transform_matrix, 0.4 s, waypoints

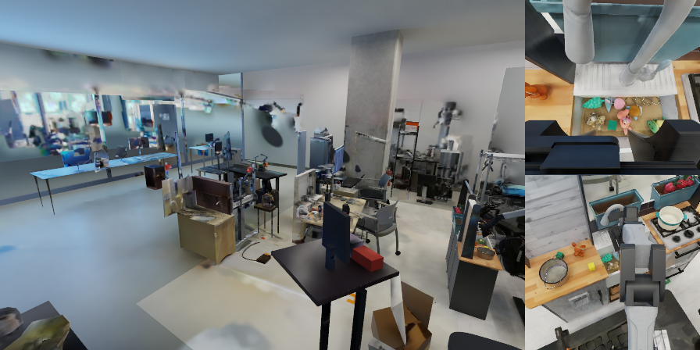R 543 -217 234, 52 -2 -85, 1 -100 3, 62. Camera 1027 2990 1475, 56 -79 -25, -81 -58 0
matrix: 0.851 0.008 0.525 0.543 0.024 -0.999 -0.024 -0.217 0.524 0.033 -0.851 0.234; gripper: 0.062

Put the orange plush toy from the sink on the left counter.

matrix: 0.861 -0.104 0.498 0.542 -0.065 -0.993 -0.095 -0.244 0.504 0.049 -0.862 0.219
